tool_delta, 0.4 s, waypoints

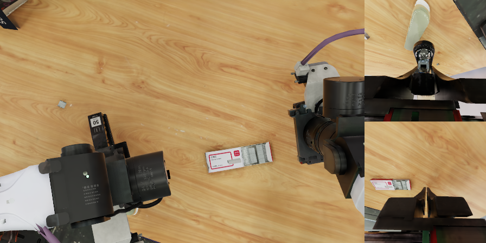R 218 716 85, -7 94 34, 98 1 18, 2. L -129 667 52, -5 99 11, -96 -2 -29, 35. Camera 759, 0 99 17, 100 0 0

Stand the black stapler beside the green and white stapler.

R500500500500500500499 L509514514507498548485
